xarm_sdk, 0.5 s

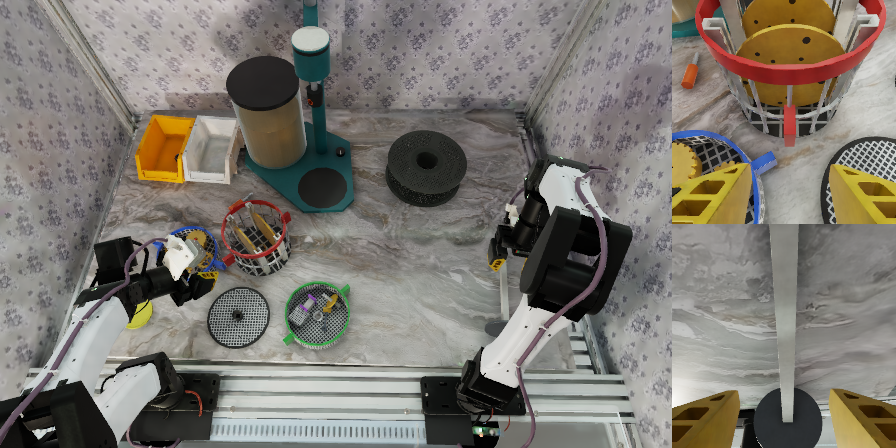R 248 -408 75, -38 7 -92, -20 -98 0, 51. L 239 246 90, 54 -60 -59, -75 -66 0, 43. Camera -84 -49 877, 48 2 -88, 1 -100 -2
right.set_servo_cartesian([247.7, -408.2, 74.5, 179.9, 22.5, -11.5])
right.set_gripper_position(465)
left.set_servo_cartesian([239.3, 245.6, 90.1, -179.7, -53.8, -48.6])
left.set_gripper_position(397)

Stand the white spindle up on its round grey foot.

right.set_servo_cartesian([236.8, -408.0, 42.2, 179.5, 20.0, -11.4])
right.set_gripper_position(476)
left.set_servo_cartesian([239.0, 245.6, 89.9, -179.9, -53.8, -48.4])
left.set_gripper_position(399)
